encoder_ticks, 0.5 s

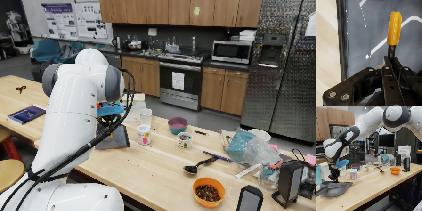R joints 25 42 11 -85 -9 126 -5, 596 390 58, -2 -1 -100, -67 74 0, 9. Camera -152 -312 679, 80 42 -43, 45 -89 -3
2330,2525,2168,1083,1949,3485,1997,9

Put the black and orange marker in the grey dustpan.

2337,2562,2164,1091,1942,3524,2004,0
